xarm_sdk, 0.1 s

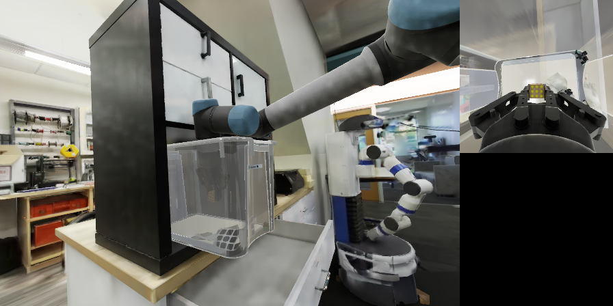R 796 38 171, 18 -28 -94, -97 9 -21, 27. Camera 398 527 281, 55 -83 4, -83 -55 -6
arm.set_servo_cartesian([796.5, 38.3, 171.3, -167.4, -14.8, -98.4])
arm.set_gripper_position(269)

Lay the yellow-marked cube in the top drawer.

arm.set_servo_cartesian([796.2, 38.4, 174.7, -167.3, -14.9, -98.4])
arm.set_gripper_position(0)
